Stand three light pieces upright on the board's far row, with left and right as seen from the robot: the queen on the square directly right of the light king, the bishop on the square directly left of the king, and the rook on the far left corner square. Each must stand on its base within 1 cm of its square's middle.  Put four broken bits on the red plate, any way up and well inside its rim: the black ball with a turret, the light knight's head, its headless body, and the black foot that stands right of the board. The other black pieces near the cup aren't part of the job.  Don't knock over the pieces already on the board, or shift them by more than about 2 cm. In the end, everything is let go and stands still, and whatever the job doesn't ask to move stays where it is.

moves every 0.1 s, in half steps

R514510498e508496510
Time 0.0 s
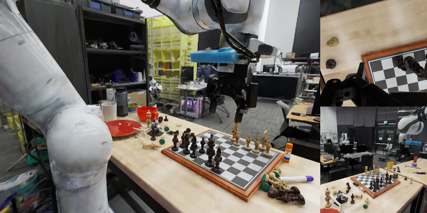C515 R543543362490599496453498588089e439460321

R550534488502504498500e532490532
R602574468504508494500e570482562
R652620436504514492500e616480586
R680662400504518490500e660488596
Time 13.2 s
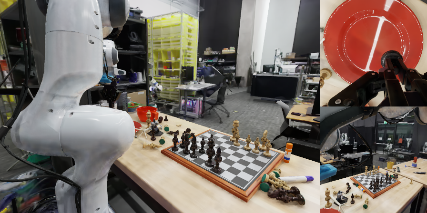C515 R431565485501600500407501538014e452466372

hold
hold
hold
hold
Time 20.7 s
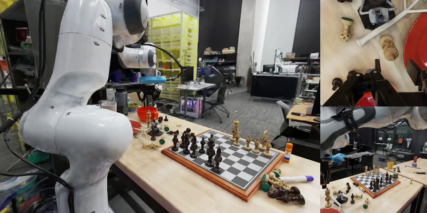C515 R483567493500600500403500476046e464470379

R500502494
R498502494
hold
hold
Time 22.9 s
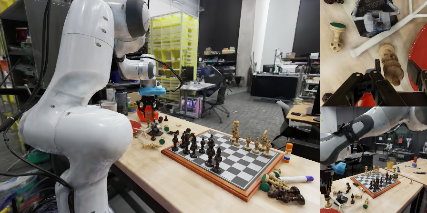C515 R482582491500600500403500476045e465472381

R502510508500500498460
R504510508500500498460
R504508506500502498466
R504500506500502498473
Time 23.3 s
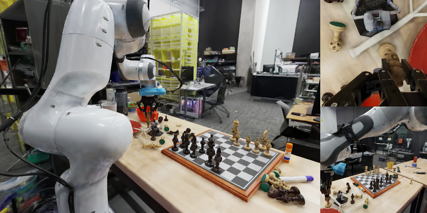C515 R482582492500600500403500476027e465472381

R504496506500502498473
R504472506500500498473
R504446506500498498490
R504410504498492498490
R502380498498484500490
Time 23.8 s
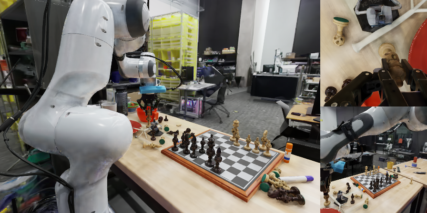C515 R482577494500600502403501474027e465471381

R500364492496476500490
R498360488496472500490
R496386486496476500490
R494414486496480502490
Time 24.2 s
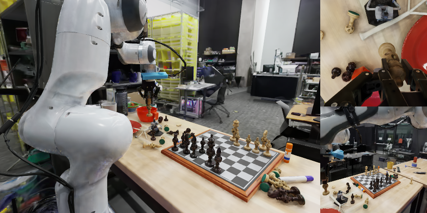C515 R483560494501600502407502464027e463469377

R494450488496488502490
R494472488494492502490
R494484488494496504490
R494486488494496504490
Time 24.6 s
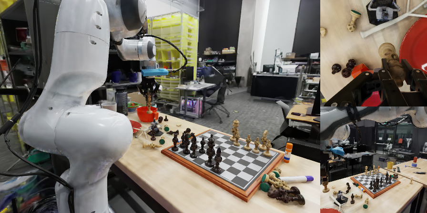C515 R483557494502600502408502461027e463468375

R494484490496498504490
R494484492
R496486494
R498488496
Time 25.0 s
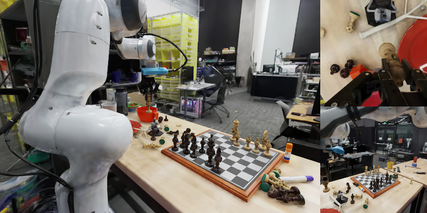C515 R483556493501600500408501460027e463468375

R498494496
R498498498
hold
hold
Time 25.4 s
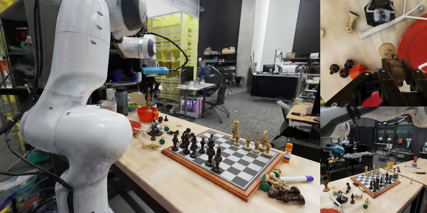C515 R483555493500600500408500460027e464468375

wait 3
R528498498e506502500
R606490490500504500490e526508506
R718478472500510502490e558516510
R698480476500510502490e552516510
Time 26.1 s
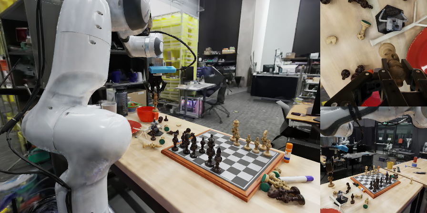C515 R498553490500600500408500462027e467468375

R776476449500516502490e578528514
R834474409500518504490e602540514
R760482427498514502490e584536516
R806478379500514504490e604544506
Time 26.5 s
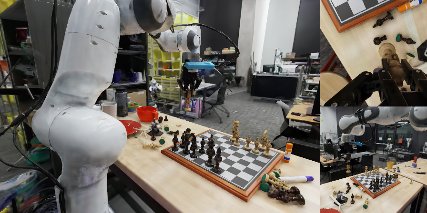C515 R542548475499600500404499470027e479471373

R698488422500508502490e572536510
R732482375500510502490e586542498
R746478337500512500490e594546486
R692482370500510500490e576538490
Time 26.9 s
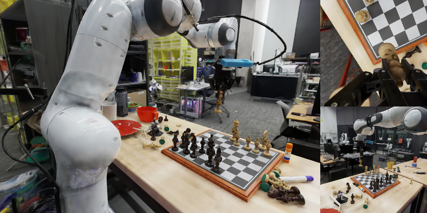C515 R572545457498600500403498475027e489474371

R676484364500510500490e574538484
R622492404e556534492
R576496450e538528502
R540502486
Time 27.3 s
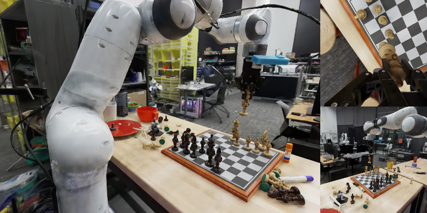C515 R595542435497600501402498480027e497477367

R518504510
R510506516
R508506514
R510506510
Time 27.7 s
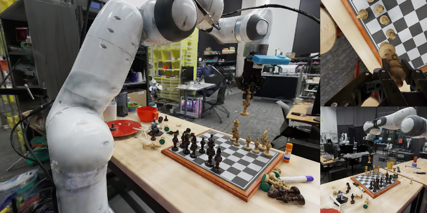C515 R595542436497600501402498479027e498478367

R510506508
R508504504
R506502500
hold
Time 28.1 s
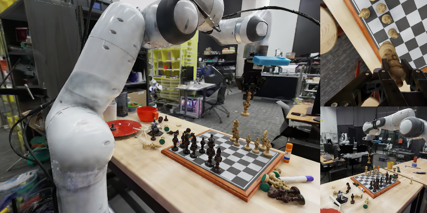C515 R596543437498600500402498479027e499480369

hold
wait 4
R500520500e498498498
R504572502e500502502
R506638504e502506506
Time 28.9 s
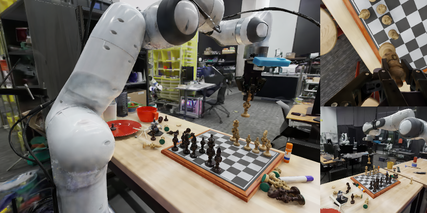C515 R597546437497600500402497479027e500480369

R504694504500500496490e504508508
R496710498e504508508
R488672492e500502504
R486602490e494494498
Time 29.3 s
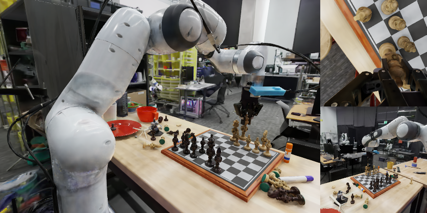C515 R597575437497600499402497479027e502483371

R488538492
R492502496502498494490
R492498496502498494490
R492498494
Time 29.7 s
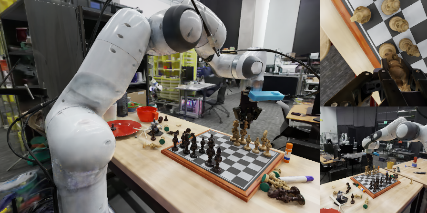C515 R597577437497600499402497479027e502484372

R492500494
R490500490
R488504490
R492506490
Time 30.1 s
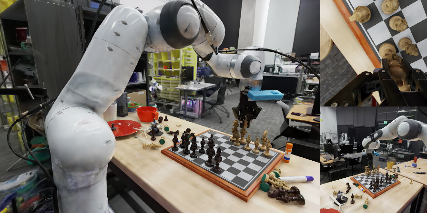C515 R596576437500600500402500479027e501482371

R496506494
R500506498
R502504500
R504502502
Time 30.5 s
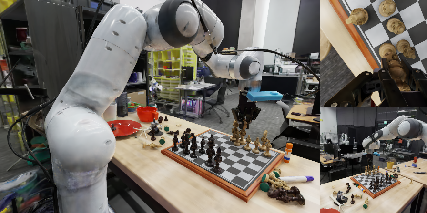C515 R596577436500600499402500479027e500481370

R504500502
R504500502
R504500502
R504500502
R504500502
R504500502
R504500502
R504498502500500500516
R504498502500500500516
R504498502500500500516
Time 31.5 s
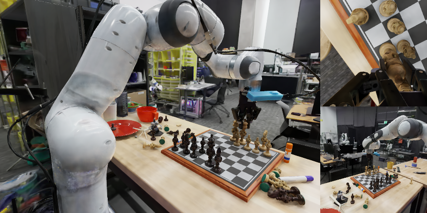C515 R596577436500600500402500479038e500481370

R502500502500500500509
R502490502
R500480500
R498454502
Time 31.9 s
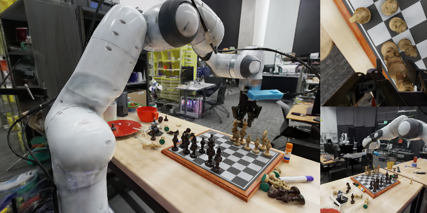C515 R596576437501600500402501479043e500481370

R492430502498504502500
R476422510498508504500
R460422518498514504500
R440446532498524504500
